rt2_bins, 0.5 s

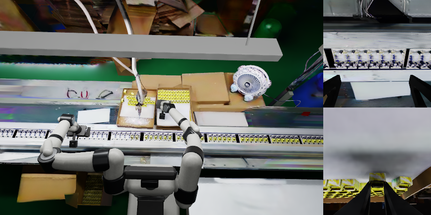R 622 -55 25, 59 -5 -80, 9 100 0, 17. L 308 479 119, 0 1 -100, -1 100 1, 89. Camera -111 -29 1288, 48 -1 -88, 2 -100 2

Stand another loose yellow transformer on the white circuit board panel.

0 109 131 148 128 128 129 230 128 128 128 128 128 128 2
